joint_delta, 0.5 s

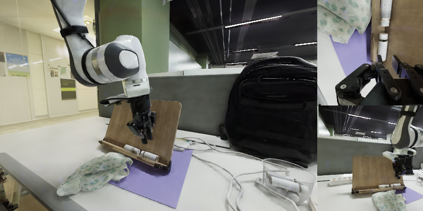R joints 9 11 -18 -149 -7 170 96, 476 -83 118, 16 -11 -98, 98 -12 17, 27. Camera 84 -326 303, 89 45 -13, 45 -89 2

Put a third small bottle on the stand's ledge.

R395499527521580466334499
